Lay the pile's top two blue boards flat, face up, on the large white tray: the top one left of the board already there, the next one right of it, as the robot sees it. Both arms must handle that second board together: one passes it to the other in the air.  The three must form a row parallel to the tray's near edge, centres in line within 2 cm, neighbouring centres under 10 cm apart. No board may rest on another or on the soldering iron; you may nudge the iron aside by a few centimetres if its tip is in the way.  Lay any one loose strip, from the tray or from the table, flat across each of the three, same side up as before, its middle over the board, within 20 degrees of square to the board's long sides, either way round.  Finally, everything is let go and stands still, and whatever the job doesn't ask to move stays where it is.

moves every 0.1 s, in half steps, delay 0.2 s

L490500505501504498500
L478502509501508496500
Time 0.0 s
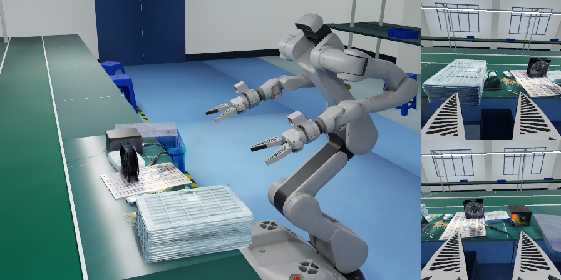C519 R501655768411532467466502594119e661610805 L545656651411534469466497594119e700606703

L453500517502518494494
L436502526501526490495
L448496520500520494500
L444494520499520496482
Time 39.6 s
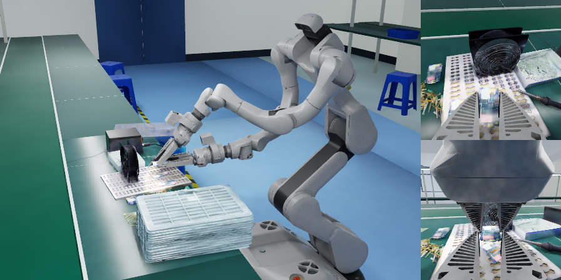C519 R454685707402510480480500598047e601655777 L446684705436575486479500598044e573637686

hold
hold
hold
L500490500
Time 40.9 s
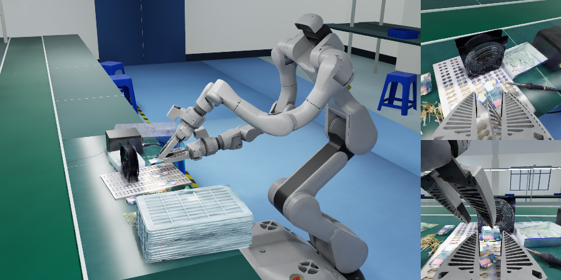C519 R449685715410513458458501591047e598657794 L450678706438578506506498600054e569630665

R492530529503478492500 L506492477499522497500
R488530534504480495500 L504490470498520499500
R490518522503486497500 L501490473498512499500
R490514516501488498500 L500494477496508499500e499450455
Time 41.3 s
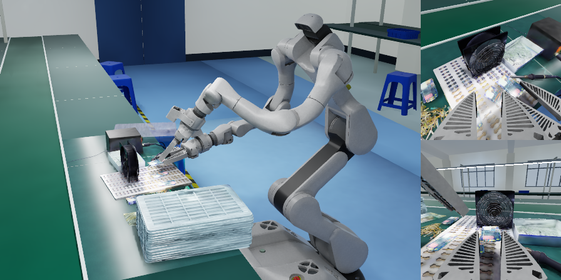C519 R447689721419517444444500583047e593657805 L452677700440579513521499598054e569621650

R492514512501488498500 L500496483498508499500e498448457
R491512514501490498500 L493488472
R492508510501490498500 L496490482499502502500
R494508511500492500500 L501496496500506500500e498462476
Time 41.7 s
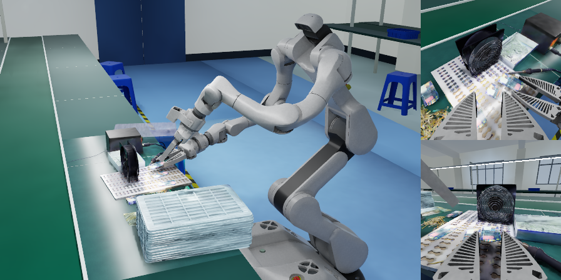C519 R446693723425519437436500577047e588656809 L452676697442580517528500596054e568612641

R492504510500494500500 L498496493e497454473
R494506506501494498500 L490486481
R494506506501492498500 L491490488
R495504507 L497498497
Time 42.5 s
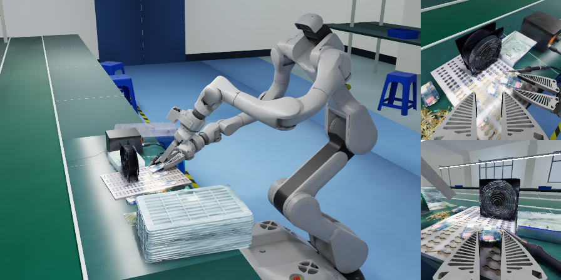C519 R446697724431521431429499571047e582655812 L453676696443580518530500595054e568604637

R497496503 L503506503
R499498504 L503504503
hold
hold
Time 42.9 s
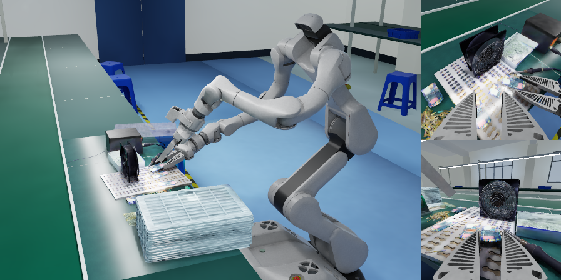C519 R445696725431521431429500571047e582655812 L452675695443580518530500595054e568603636

hold
hold
hold
R502502501 L508506507500506500495
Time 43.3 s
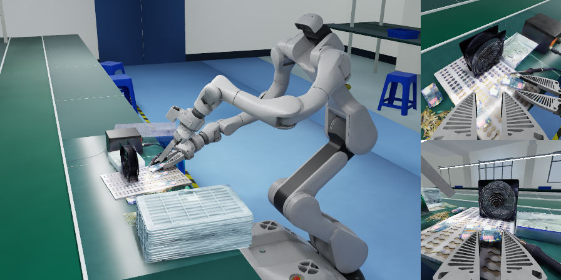C519 R445696725431521431429500571047e582655812 L452675696443580518530500595054e568603636

R501506503 L515510516498508499495
R501508503 L527520525498512499492
R500508500 L542534538499518497492e505486487
R501504498 L539536533499516497492e502480488
R501502496500498500514 L524528523498514499492
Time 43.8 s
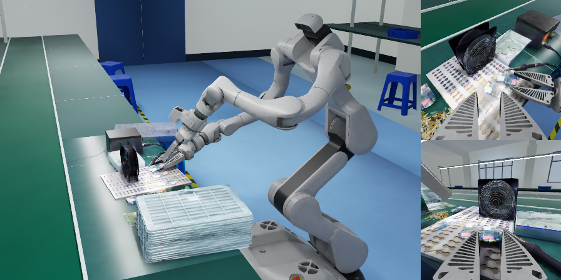C519 R445697725431521431429500571047e582655812 L457679701445581522537500593045e569603635

R501500496500498500507 L528540529499518497492
L533550533499518497492
L519528519498510499492
R502490501 L515532516498512499492
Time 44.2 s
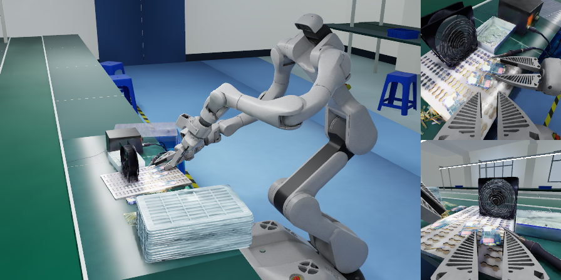C519 R445698725431521431429500570055e582655812 L464688707450582528548500588032e569601634

R504482506 L517548519499520497500
R518474528 L513536511499516497500e493488502
R531468543 L498514499500508500500
R528486529 L493502495
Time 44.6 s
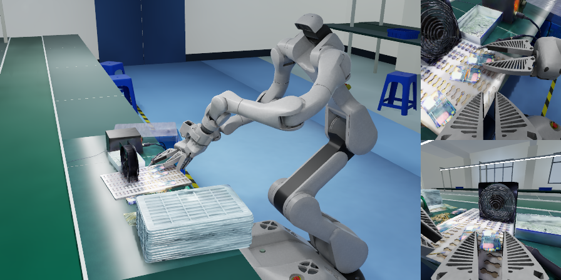C519 R445693726431520430429500570054e583655814 L469696712455583532558500582023e569602635

R530494534 L496500494
R535486551 L497500497
R541486553
R541498545
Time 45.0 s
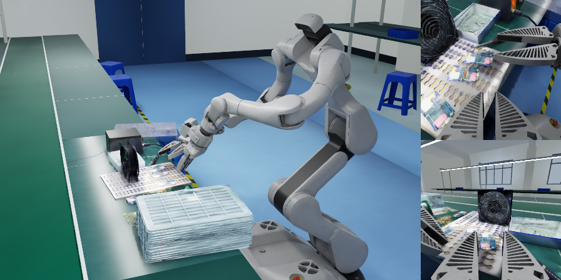C519 R450687734431519431429500571054e589652821 L469697712455583534560499580023e568600634

R535502538
R529502532
R524498523
R519500519
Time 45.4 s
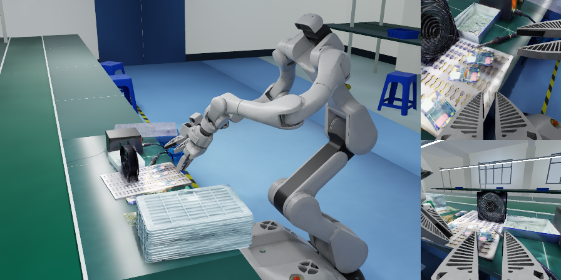C519 R456685743431521431429500571054e595649828 L468697711455583534560500580023e568600634

R516500514
R512500513
R511500510
R509500510
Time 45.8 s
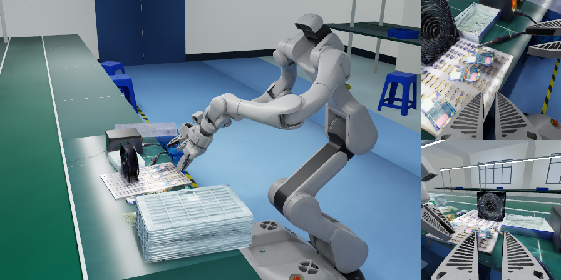C519 R459684747431521431429500570054e598647830 L468697711455583534560500580023e568600634

R510500508
R510500508
R509500510
R506500506
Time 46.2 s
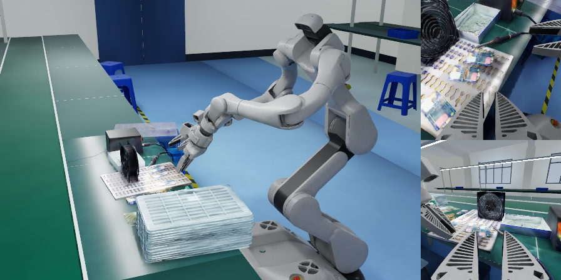C519 R460684749431521431429500570054e599646831 L468697711455583534560500580023e568600634

R506502502
R504502499
hold
hold
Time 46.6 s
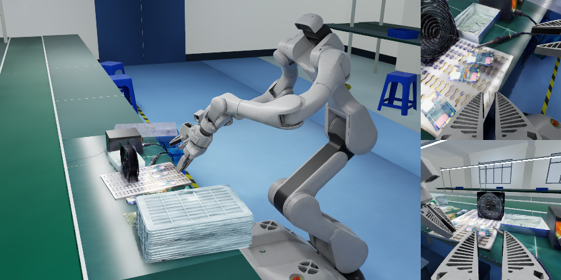C519 R461684750431521431429500570054e600646832 L468697711455583534560500580023e568600635

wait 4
L500504500500500500495
L500510500500500500495
L502508501500500500492
L504506501500500500494
L502506501
L500504500
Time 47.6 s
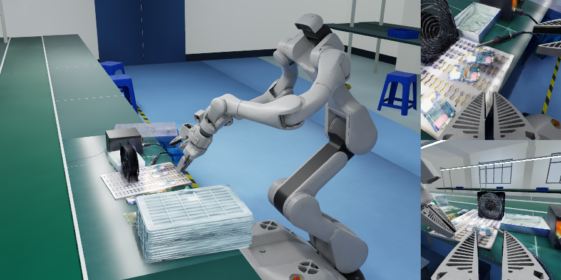C519 R461684749431521431429500570054e600646832 L468698711455583534560500580014e568601635

L503504499
L502504501
L502504501
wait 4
L501502498500500500495
L501502498500500500495
L502502501500500500495
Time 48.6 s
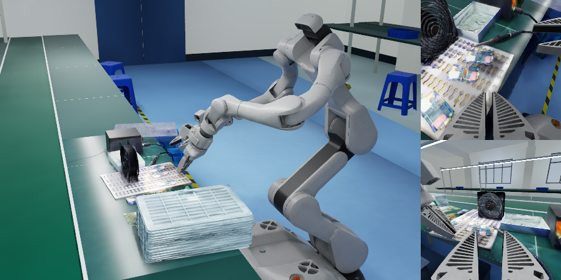C519 R461684749431521431429500570054e600646832 L468699712455583534560500580011e568601635

L500500500500500500495
L501500498
L502500501
hold
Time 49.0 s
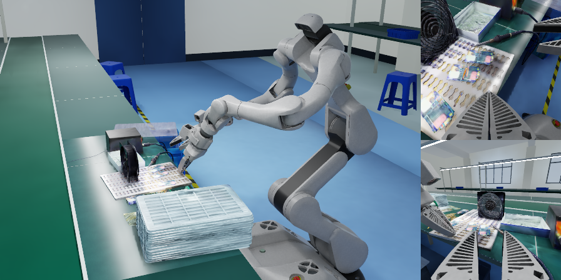C519 R461684749431521431429500570054e600646832 L468699712455583533560500580000e568601635

hold
L501494498498500499506
L501488498
L492478504
L484468509
L480470510
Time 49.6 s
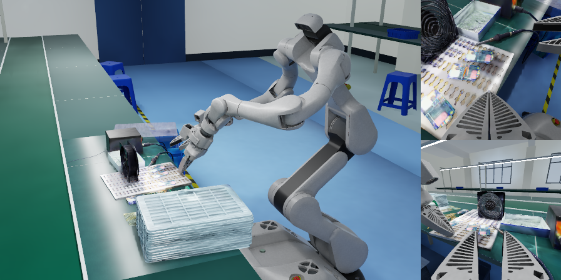C519 R461684749431521431429500570054e600646832 L469698711455583533560501580000e568600635

L480474508
L488482509
L495490507
L499496504
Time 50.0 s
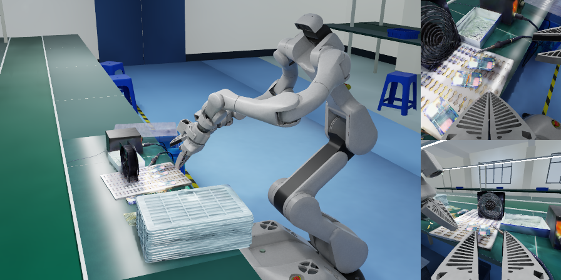C519 R461684749431521431429500570054e600646832 L465694712455583532560501580000e566598636

L497496501
L499496502
L499496504
hold
hold
